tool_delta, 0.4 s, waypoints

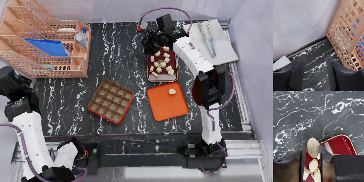R 47 782 513, -66 70 28, 40 1 92, 24. L -498 649 262, -78 42 46, 45 -13 88, 40. Camera 894, 0 94 34, 100 1 0

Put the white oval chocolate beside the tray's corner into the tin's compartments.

R524327512531484464489 L500500500500500500501
